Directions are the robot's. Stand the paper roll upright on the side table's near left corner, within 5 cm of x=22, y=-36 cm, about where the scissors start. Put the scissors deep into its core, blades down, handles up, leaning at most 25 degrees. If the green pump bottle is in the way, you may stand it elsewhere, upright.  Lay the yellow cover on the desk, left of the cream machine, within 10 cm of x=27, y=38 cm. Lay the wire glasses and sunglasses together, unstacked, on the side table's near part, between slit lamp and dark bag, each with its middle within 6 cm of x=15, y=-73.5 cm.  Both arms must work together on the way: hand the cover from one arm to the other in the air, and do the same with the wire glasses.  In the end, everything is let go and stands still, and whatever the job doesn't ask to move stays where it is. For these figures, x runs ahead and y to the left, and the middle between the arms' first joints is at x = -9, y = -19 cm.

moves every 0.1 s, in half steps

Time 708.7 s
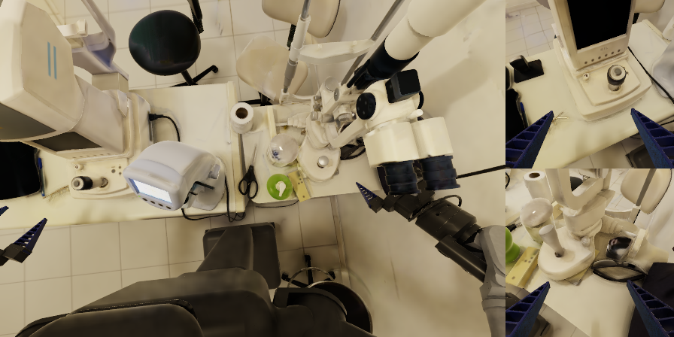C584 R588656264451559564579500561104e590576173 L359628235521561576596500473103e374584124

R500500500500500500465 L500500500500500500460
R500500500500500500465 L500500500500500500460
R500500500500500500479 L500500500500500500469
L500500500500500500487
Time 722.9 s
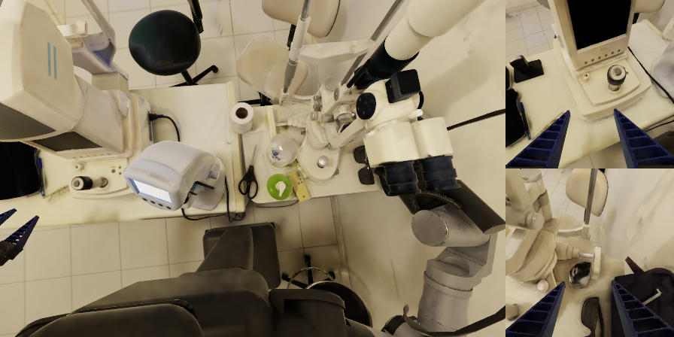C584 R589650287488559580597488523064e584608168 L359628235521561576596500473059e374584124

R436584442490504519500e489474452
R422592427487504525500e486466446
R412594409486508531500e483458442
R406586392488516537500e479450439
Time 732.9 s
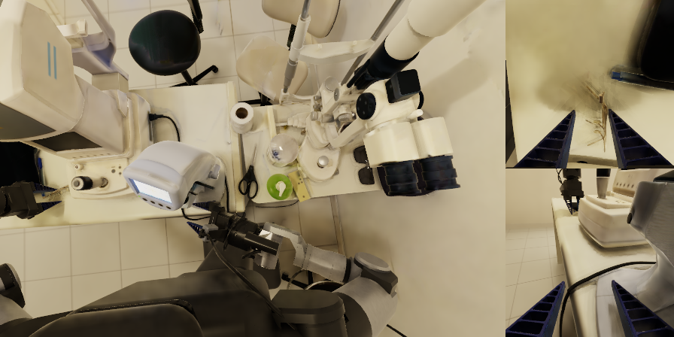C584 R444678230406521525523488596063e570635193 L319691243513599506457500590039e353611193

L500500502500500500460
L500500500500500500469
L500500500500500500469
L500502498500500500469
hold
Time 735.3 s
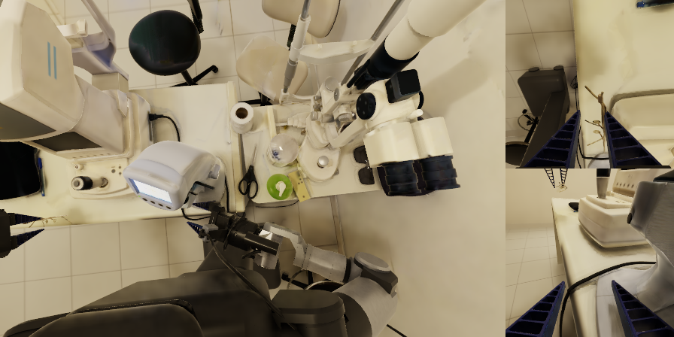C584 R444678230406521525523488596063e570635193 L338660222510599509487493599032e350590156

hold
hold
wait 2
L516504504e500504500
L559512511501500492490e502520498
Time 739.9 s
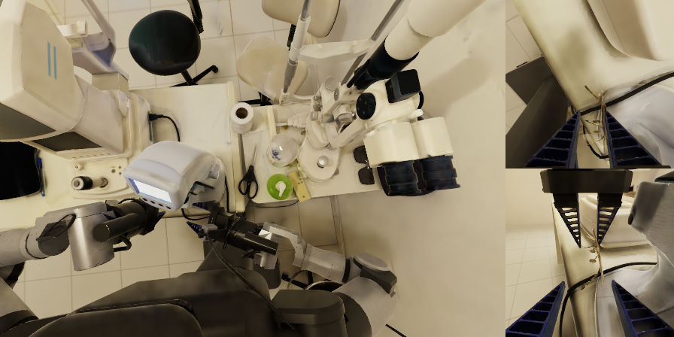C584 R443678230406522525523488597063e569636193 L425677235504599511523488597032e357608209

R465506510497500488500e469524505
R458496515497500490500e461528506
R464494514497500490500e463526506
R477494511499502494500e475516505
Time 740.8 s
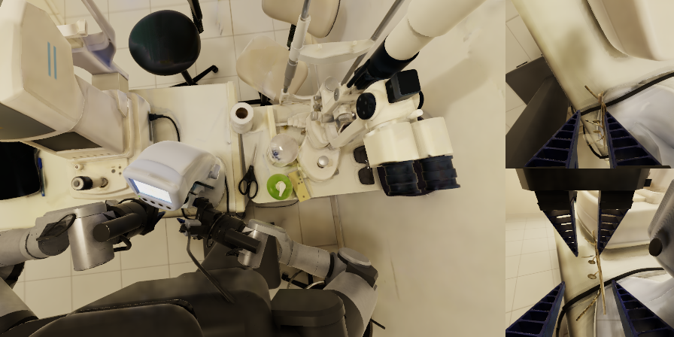C584 R435678233408531525523489597063e562641194 L425677235504599511523488597032e357608209

R500500500500500500460
R500500500500500500460
R500500500500500500460
R500500500500500500466
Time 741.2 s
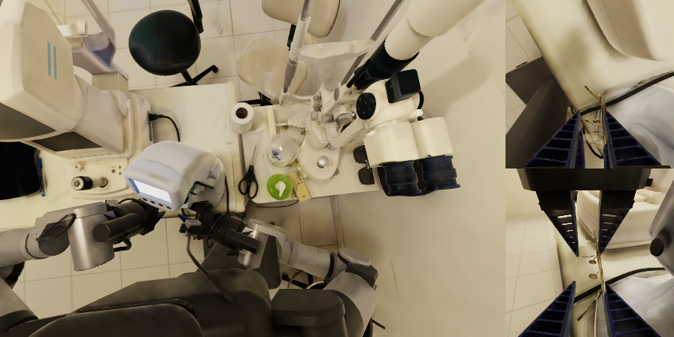C584 R435678233408531525523489597035e561641194 L425677235504599511523488597032e357608209

R500500500500500500466
R500500500500500500466
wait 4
L500500498500500500540
L500500498500500500540
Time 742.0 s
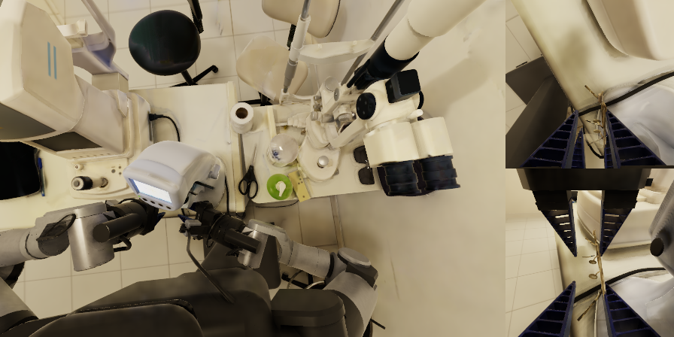C584 R435678233408531525523489597035e561641194 L425677235505599511523488597037e357608209

L500500500500500500537
L500500500500500500517
hold
hold
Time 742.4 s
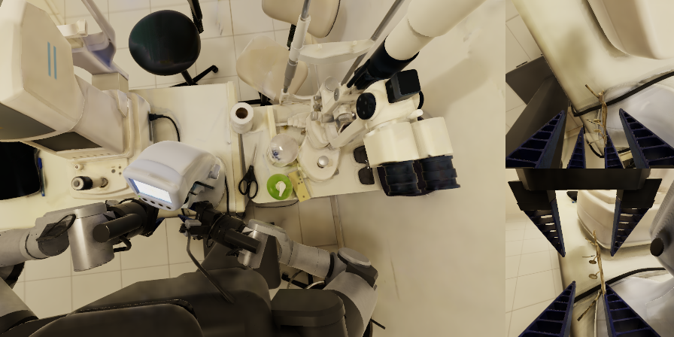C584 R435678233408531525523489597035e562641194 L425677235505599511523488597073e357608209

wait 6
R502500498e502498500
R511500495496500502490e510494497
R523502489491502507490e523486493
R536500488487506511490e532478486
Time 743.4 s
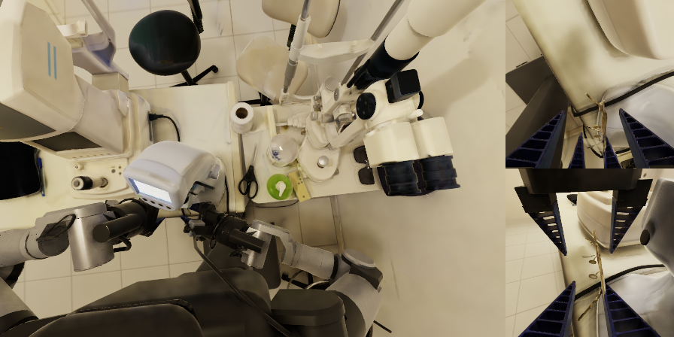C584 R437678232408529525524492597035e564640193 L425677235505599511523488597073e357608209

R546504481481508510490e540470483
R557502480478510514490e546462481
R567494480478512516490e551454480
R577494481474514515490e553444478
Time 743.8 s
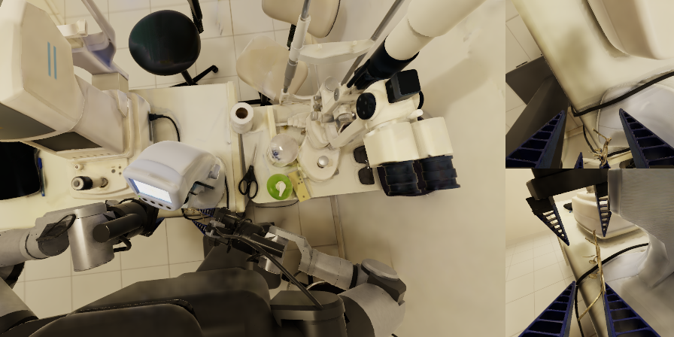C584 R451677228407523528532512594035e574630189 L425677235505599511523488597073e357608209

R584486484472518519490e553438480
R592480488474520519490e550430482
R599478493474522517490e548424485
R605472500474526519490e546420489
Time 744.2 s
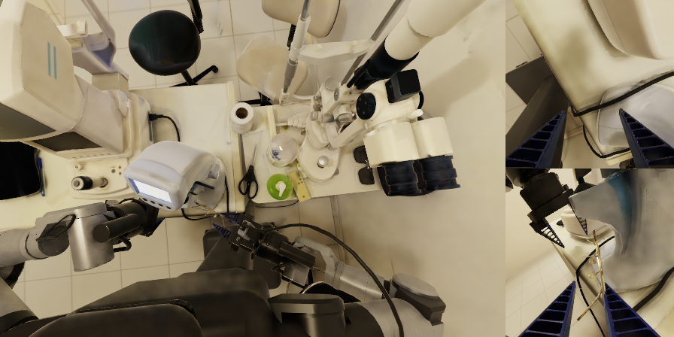C584 R470672227409515539542536583035e585615186 L425677235505599511523488597073e357608209

R608466504474528519490e539418494
R610466507476526515490e534416500
R611462511480528514490e528416505
R607458516482528514490e521420510
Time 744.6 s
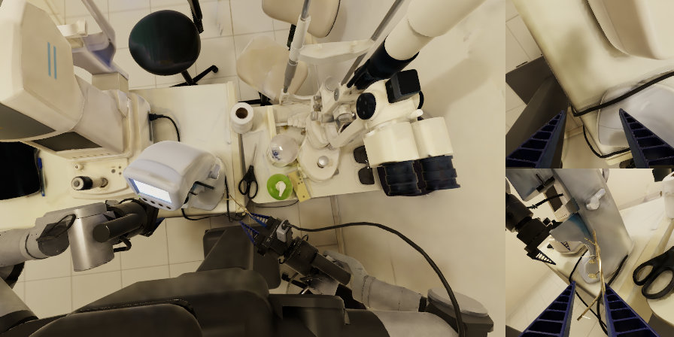C584 R494664230418512556552554566035e591598186 L425677235505599511523488597073e357608209

R601458516484526512490e516424516
R596458519489524509490e512428519
R588460518491522509490e506436521
R577462517493520507490e504446521
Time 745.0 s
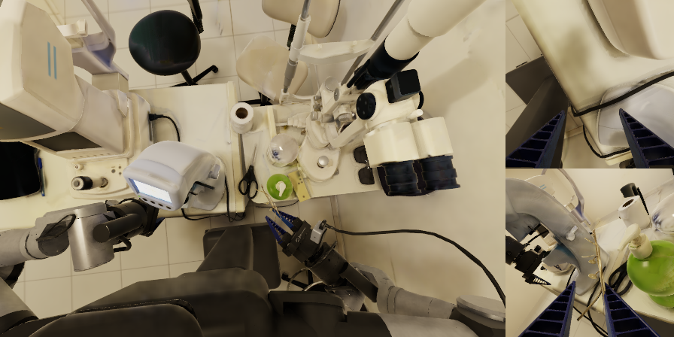C584 R513655234428510569558563552035e594585190 L425677235505599511523488597073e357608209

R567468514493516505490e502452520
R553472510496512504490e500462518
R537478510498510502490e498474514
R519488506498506502490e499486508
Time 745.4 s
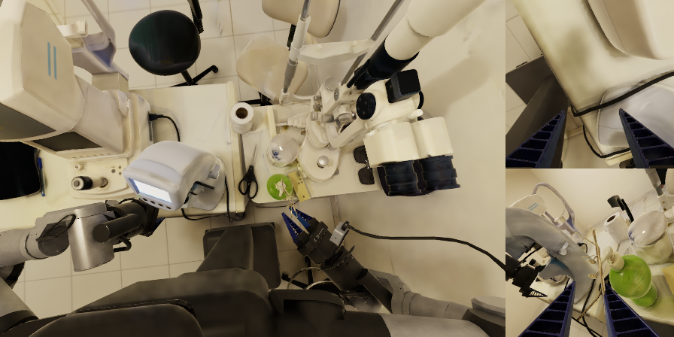C584 R523650237434511575561565545035e594578193 L425677235505599511523488597073e357608209

R506494501e500494504
hold
hold
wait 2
R523516507498506496490e500500500
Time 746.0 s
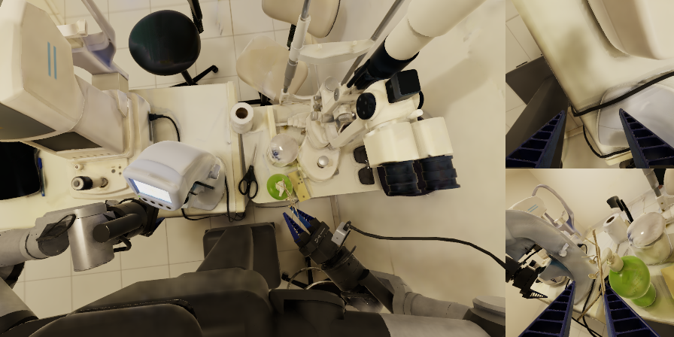C584 R525650237435511575562565543035e594577194 L425677235505599511523488597073e357608209

R588556522494518481490e500502498
R663590535492532465490e501504494
R707590536495540457490e501504494
R700566527497536459490e501506494
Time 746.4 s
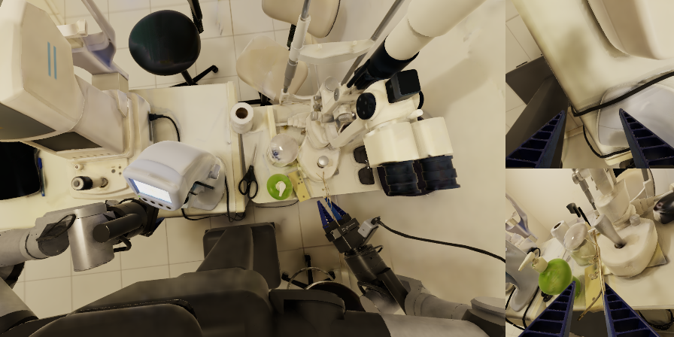C584 R559666244460528587584549523035e594578193 L425677235505599511523488597073e357608209

R635536516499522472490e500502496
R556512504501508488490e500502496
R510502499
hold
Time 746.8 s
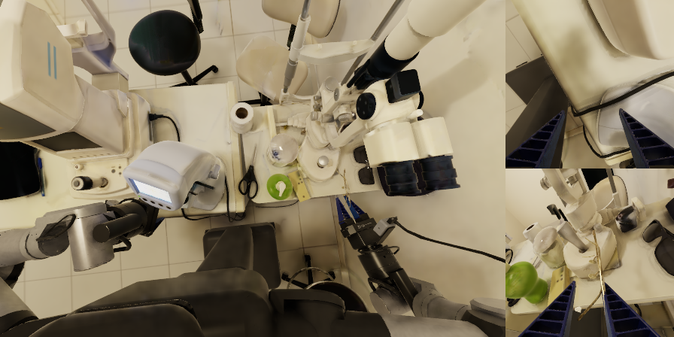C584 R571669245469531590589542517035e594578193 L425677235505599511523488597073e357608209

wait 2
R506506503500500496490e500502500
R521520508502504486490e500510504
R538540517501506476490e501522508
R546554521497506470490e501528512
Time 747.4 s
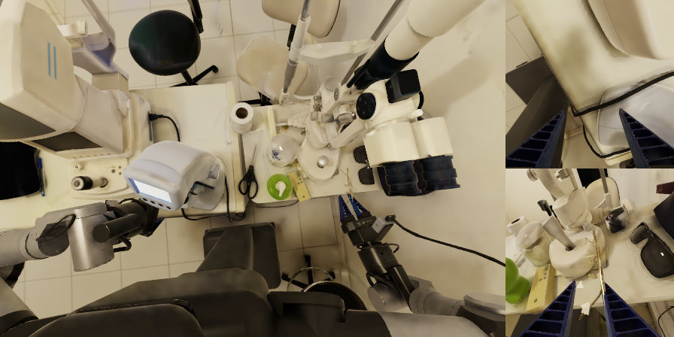C584 R577675248476534591594530514035e594581194 L425677235505599511523488597073e357608209

R551560526498504464490e500532518
R547560528496502463490e499534522
R539554527496500465490e497530526
R529540524497500473490e497524524
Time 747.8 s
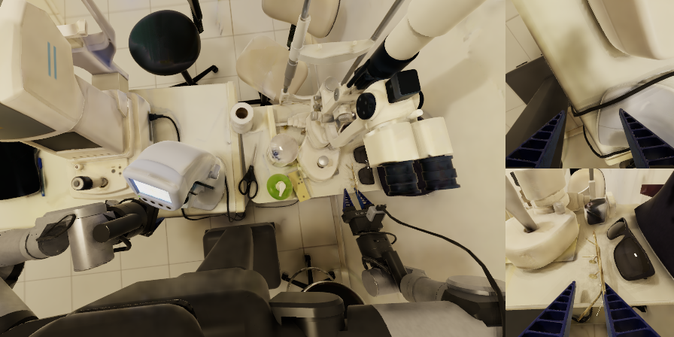C584 R586685253486540590599506512035e593587198 L425677235505599511523488597073e357608209

R517526514498498484490e498514516
R505510507499498494490e499506506
R502504502
hold
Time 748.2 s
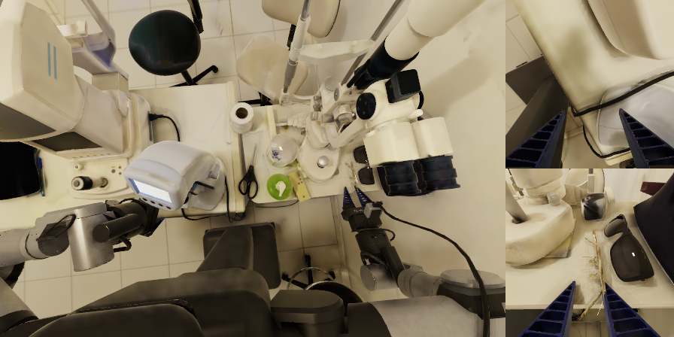C584 R588688254488542590599500513035e593589199 L425677235505599511523488597073e357608209

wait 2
R502500500500500500517
R502500500500500500517
R502500500500500500514
hold
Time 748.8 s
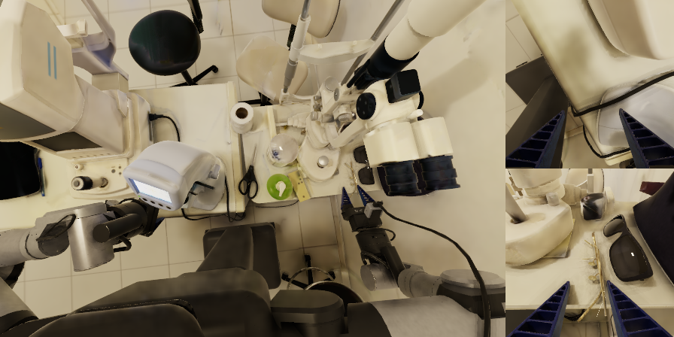C584 R588688254489542590599500513051e593589199 L425677235505599511523488597073e357608209

hold
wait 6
R498472498507496493500e500486496
R494420495520486480500e503462490
R491410493521484478500e503456490
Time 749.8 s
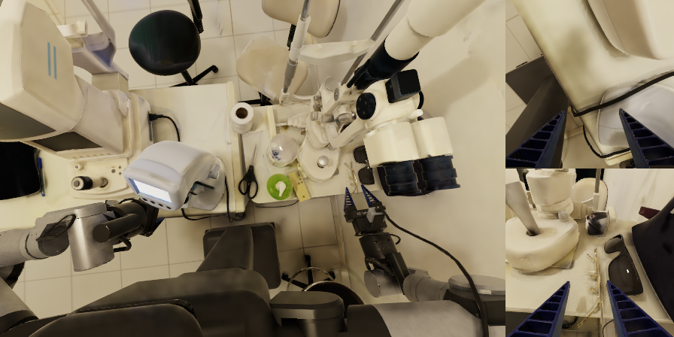C584 R587678254486535593598489519051e594585198 L425677235505599511523488597073e357608209

R496456496509492489500e501476494
R498492498
hold
hold
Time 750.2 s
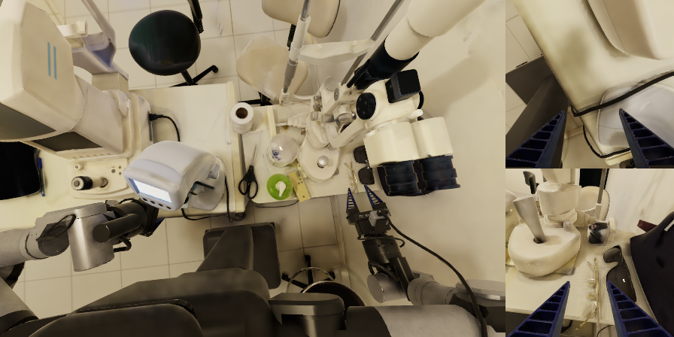C584 R587675254485533593597486521051e594583197 L425677235505599511523488597073e357608209

hold
R478512485496498502500e501504494
R419534452487494507500e500510482
R354544421481488512500e500514468
R321526413480484516500e499514458
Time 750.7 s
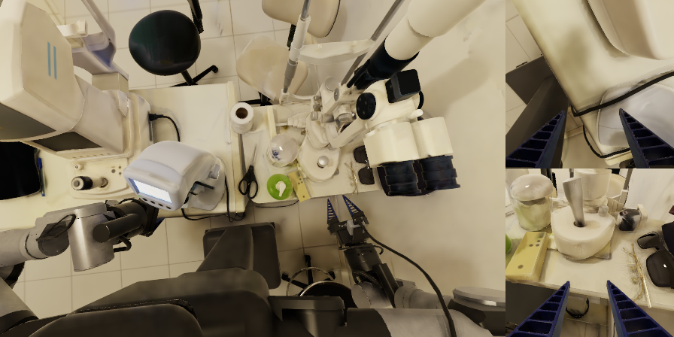C584 R566681242476541588595492529051e594585193 L425677235505599511523488597073e357608209

R335500431486486517500e499508458
R392486461493492511500e499504472
R457490487497498506500e499500488
R490498497
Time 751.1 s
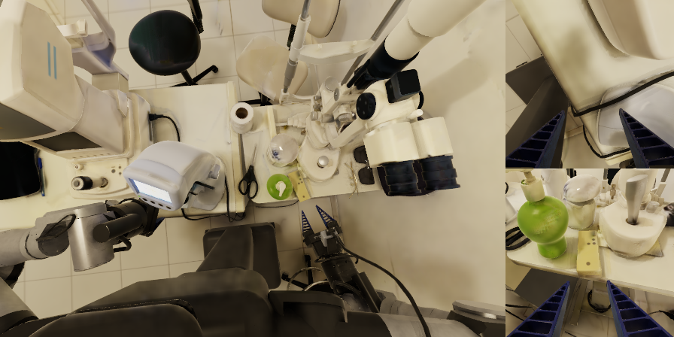C584 R547680235469544584594500535051e594586188 L425677235505599511523488597073e357608209

R498500500
hold
hold
R494518519500498500500e500512500
R481546562500496500500e498538502
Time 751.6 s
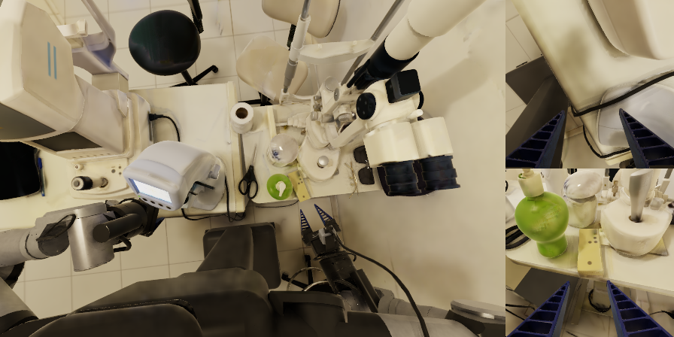C584 R546684238468545584593500536051e593587188 L425677235505599511523488597073e357608209

R477546580e496544504
R486516549e498522504
R497502512
hold
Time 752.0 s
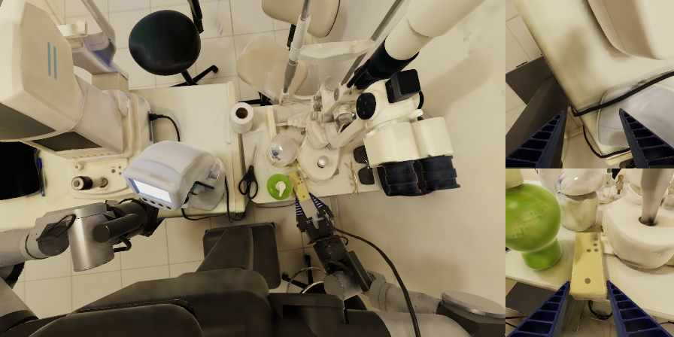C584 R544688246467544584593500536051e593592188 L425677235505599511523488597073e357608209

hold
hold
R500500500500498500460
R500500500500498500460
R502500500498500500460
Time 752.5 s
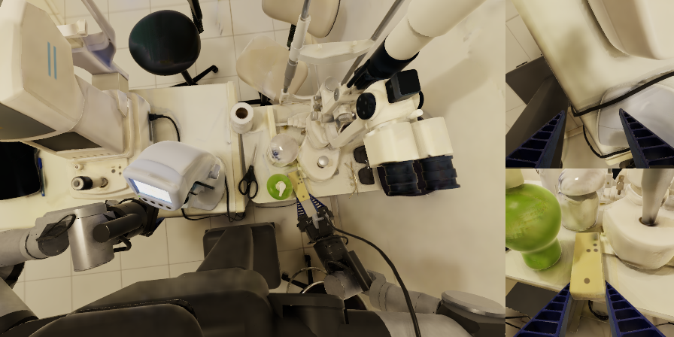C584 R544687246467544584593500537042e593592188 L425677235505599511523488597073e357608209

R500500500498500500460
R498500500500498500460
hold
hold
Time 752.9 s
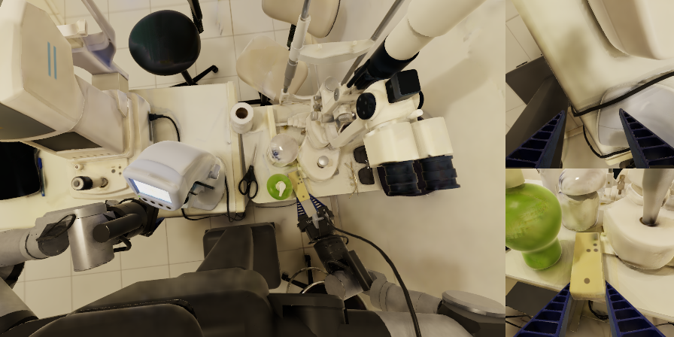C584 R544687246466544583593500537042e593592188 L425677235505599511523488597073e357608209

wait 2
R500494504506500499490e499504492
R501474510518500498490e495512469
R507450513535500494490e490518445
R521436506544500489490e484516426
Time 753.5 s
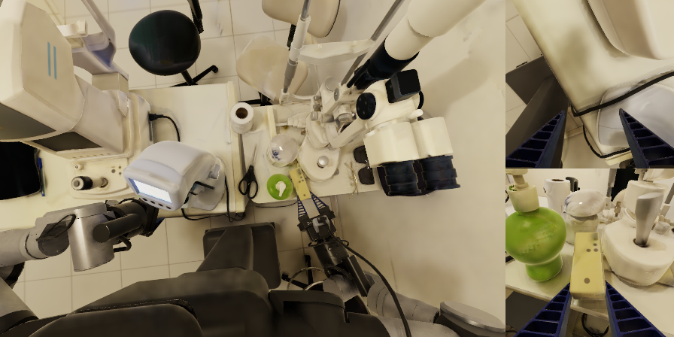C584 R544680248466529590592491538042e591594181 L425677235505599511523488597073e357608209

R533436494542502483490e479508419
R540444484534504482490e478500429
R530464485522502486490e485496454
R515486494509502493490e494498481
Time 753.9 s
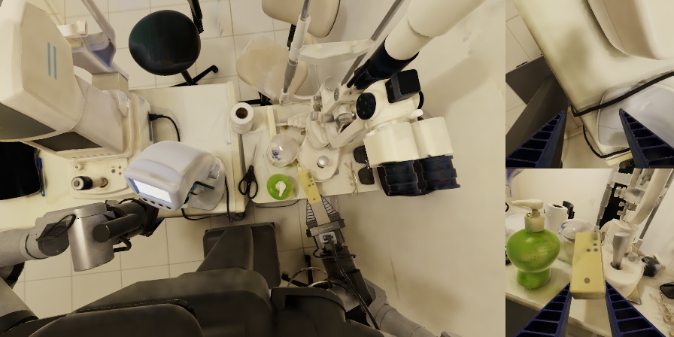C584 R549671246469513594591474533042e588595169 L425677235505599511523488597073e357608209

R504496498
hold
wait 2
R490480501504494498490e502488500
R461440504511478495490e507462505
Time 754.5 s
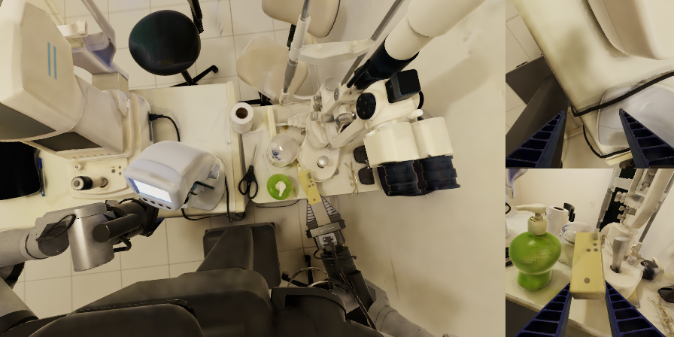C584 R547667245466511593589471536042e588593169 L425677235505599511523488597073e357608209

R425398503519460492490e513436514
R398382494521450492490e512426521
R397396484519452494490e509434523
R427432484513466495490e506458519
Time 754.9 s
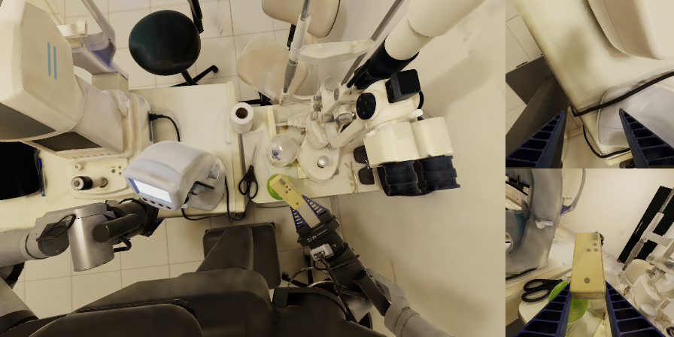C584 R530647244439502580573461556042e591581172 L425677235505599511523488597073e357608209

R471472493504486498490e501482508
R494494497
hold
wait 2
R492504497e498506496
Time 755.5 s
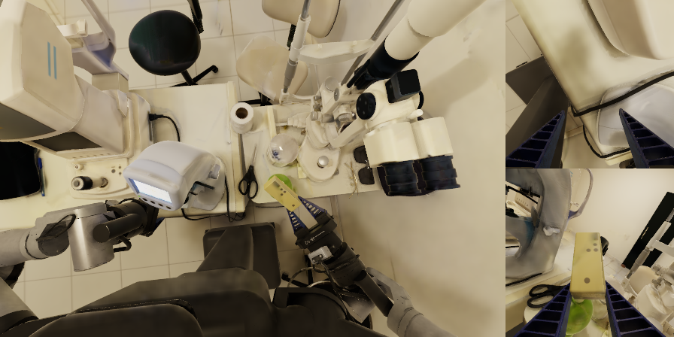C584 R526644243435501576569460560042e591579173 L425677235505599511523488597073e357608209

R473516491496492504490e497520490
R448532482489486509490e496538485
R426550475483480510490e494556485
R405564469481474512490e491574487
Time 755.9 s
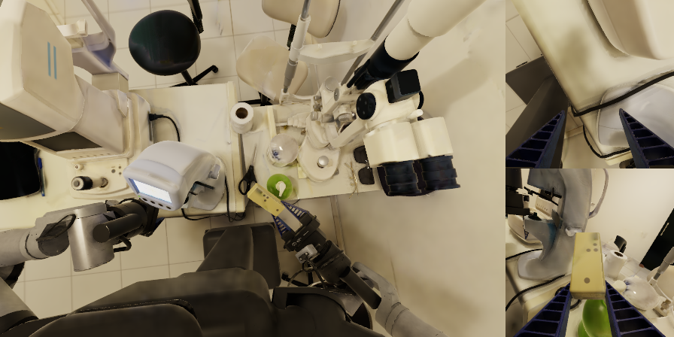C584 R516651239427504569564469570042e590586170 L425677235505599511523488597073e357608209

R387572469479472510490e487590494
R371578469477470507490e481600506
R362576472479468506490e474608519
R360574478484468500490e466610532
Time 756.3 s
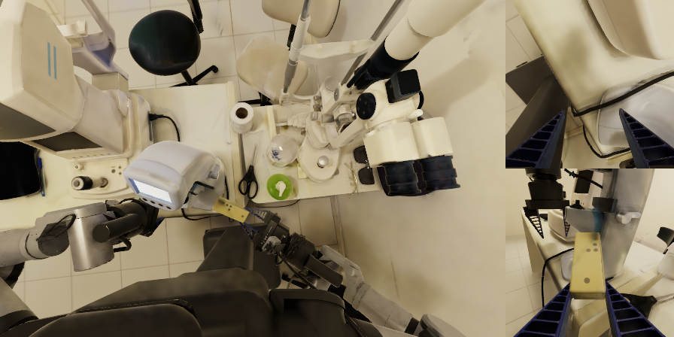C584 R489667231413509549548486587042e586606171 L425677235505599511523488597073e357608209

R361564486488470497490e460606546
R366552493491474495490e457596557
R377540500497478492490e454584563
R391528503501482492490e455570561
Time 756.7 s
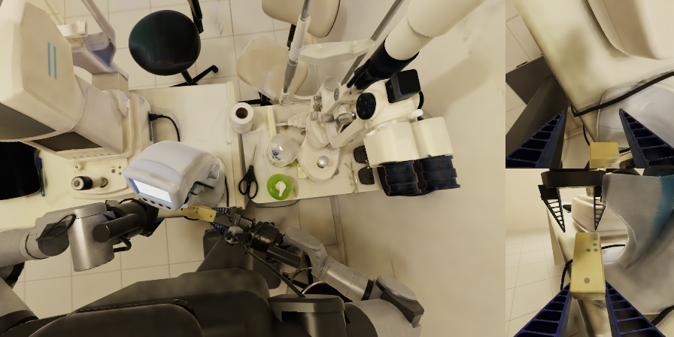C584 R459680229406517529528491596041e576627183 L425677235505599511523488597073e357608209

R411516506503488494490e459554556
R435508505504492496490e469536545
R462504502504494496490e481520526
R486502502e493508511
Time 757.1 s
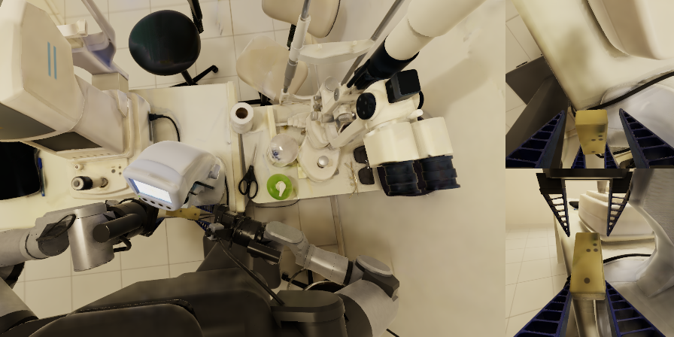C584 R447682230405520525523488597041e570634191 L425677235505599511523488597073e357608209

hold
hold
hold
hold
R475492507500500502490e487512511
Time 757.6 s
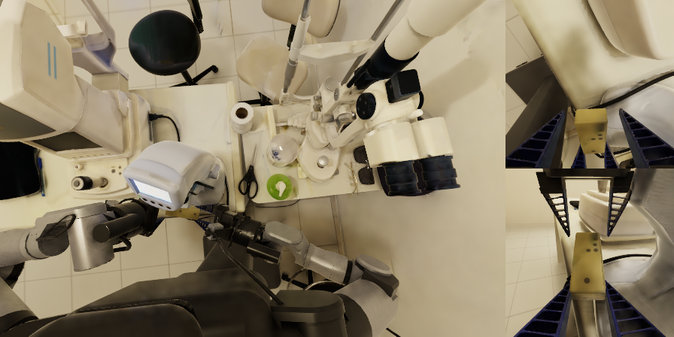C584 R446681231405520525523488597041e570635192 L425677235505599511523488597073e357608209

R434480516e463530538
R426476514e458530546
R460482501e477514524
R492496497
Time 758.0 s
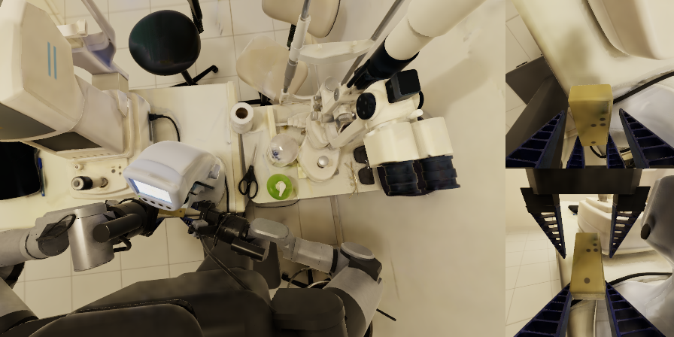C584 R436678233405519525523488597041e564639198 L425677235505599511523488597073e357608209

hold
hold
hold
L500500500500500500460
L500500500500500500460
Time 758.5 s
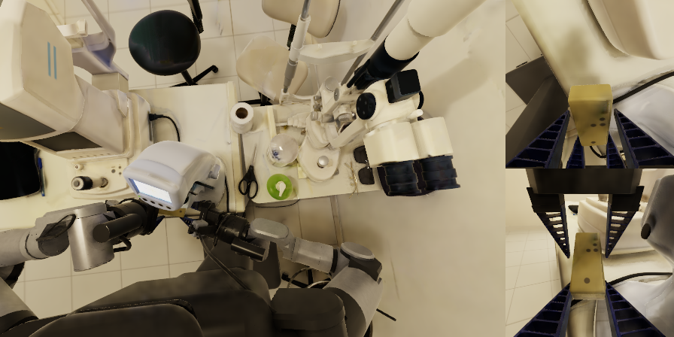C584 R436678233405519525523488597041e564639198 L425677235505599511523488596051e357608209

L500500500500500500460
L500500500500500500460
L500500500500500500460
L500500500500500500460
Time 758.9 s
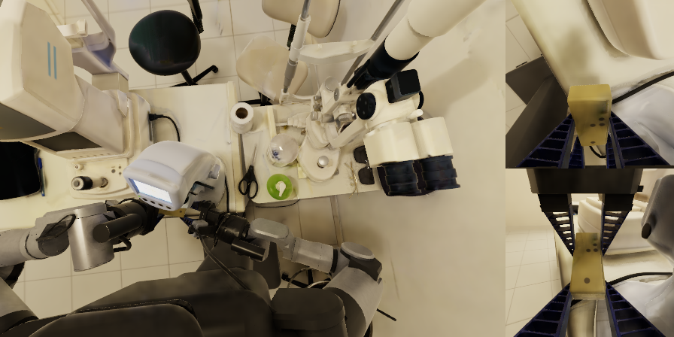C584 R436678233405519525523488597041e564639198 L425676235505599511523488596042e357608209

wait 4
R500500500500500502514
R500500500500500502512
R500500502500500500509
hold
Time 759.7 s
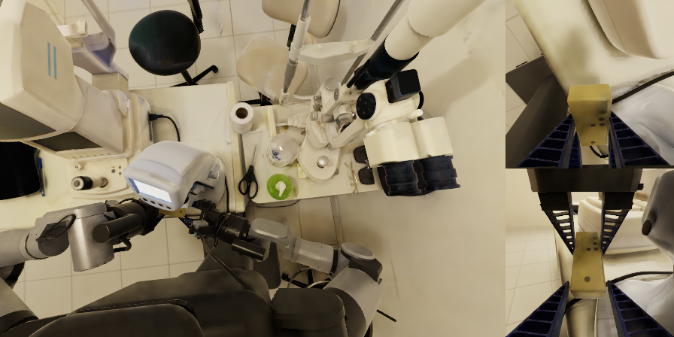C584 R436678233405519525523488597052e564639198 L425676235505599511523488597042e357608209

hold
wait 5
L498500500500498500490e500502498
L491502495496488500490e497506488
L483504490494474497490e493512473
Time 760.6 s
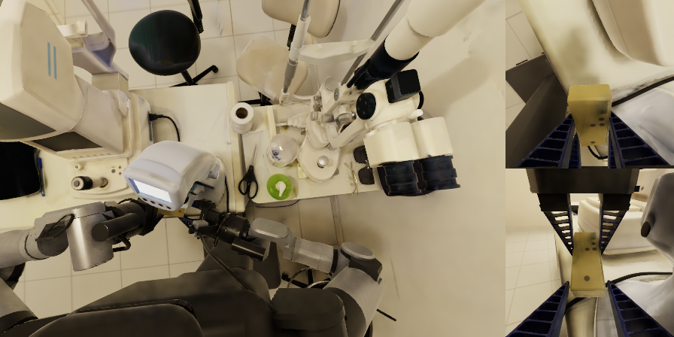C584 R436678233405519525523488597052e564639198 L424677234504599510520489597042e357608208

L474506485490462497490e489514458
L460508477488452499490e486516446
L449508472486444498490e485514434
L440510465484438500490e485510424
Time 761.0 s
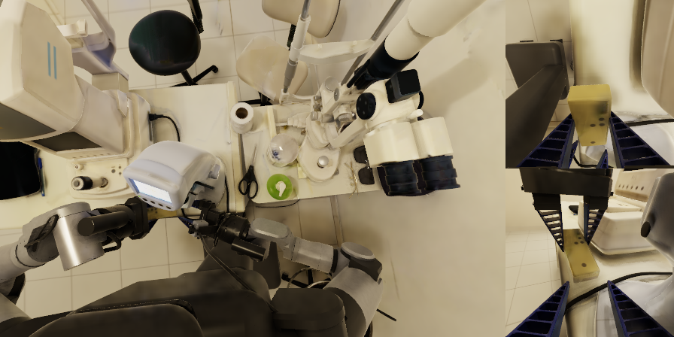C584 R436678233405519525523488597052e564639198 L415678229503600502480498598042e354612195

L430510460483432504490e487504420
L421508449483430508490e488498416
L416506442482430512490e490490414
L415502436482432514490e494482417
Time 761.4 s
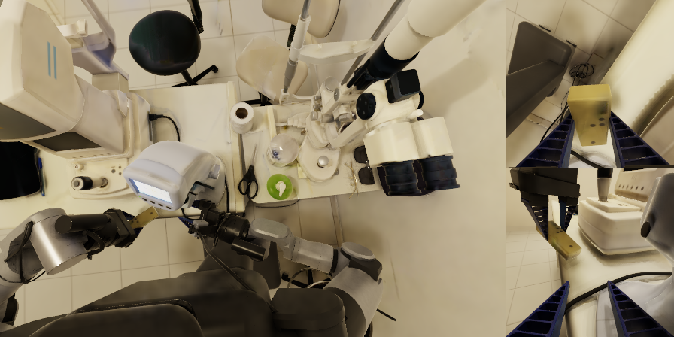C584 R436678233405519525523488597052e564639198 L401680220499600492438506579042e352612180

L413498432484434516490e495476419
L417494430486440518490e499470425
L425490431486446518490e499468437
L437486438488454517490e502470450
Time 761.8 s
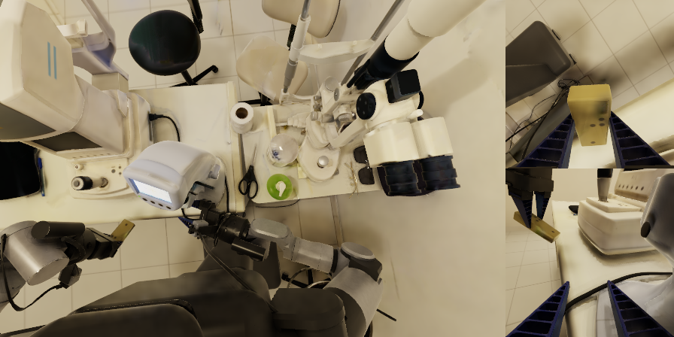C584 R436678233405519525523488597052e564639198 L382678205492597478408501539042e351605164

L448486448490464515490e503472460
L462488461492474513490e501478474
L476492477495486507490e502488486
L491496491e501494494
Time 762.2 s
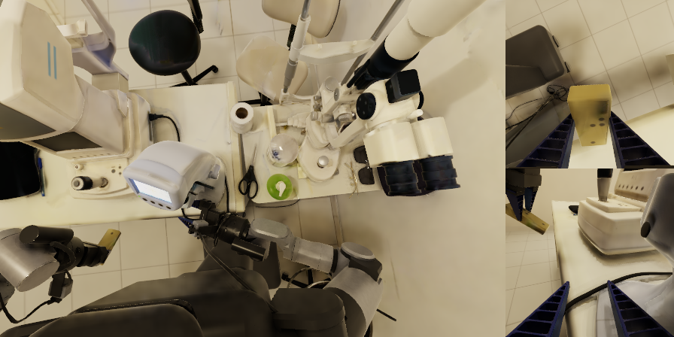C584 R436678233405519525523488597052e564639198 L375677198489595472403496524042e352602159

L498498496
hold
hold
hold
L493502505500496500490e498494504
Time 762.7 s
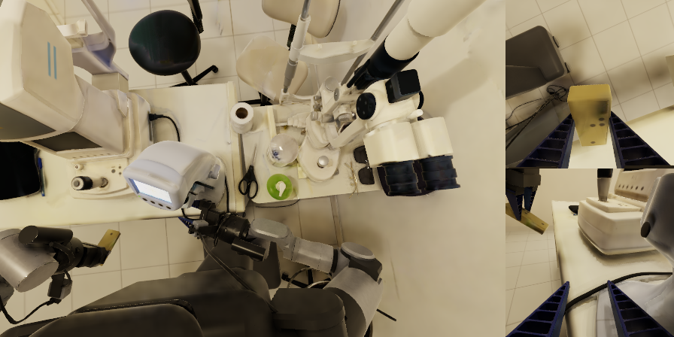C584 R436678233405519525523488597052e564639198 L375676198489595472403496523042e351600159

L467508520504488504490e491476509
L430512544509480507490e486454515
L396510562513474512490e484438520
L366502579518470516490e482428530
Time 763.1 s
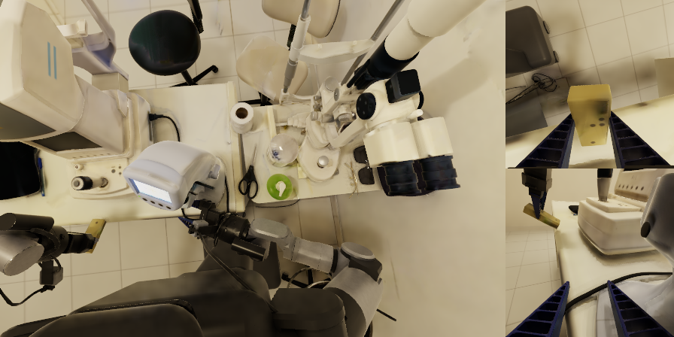C584 R436678233405519525523488597052e564639198 L359678209487597478401489508042e349591162

L348490593526470519490e486424535
L339474600529474524490e491428539
L352462596528480523490e495440540
L382460579524488519490e498454534
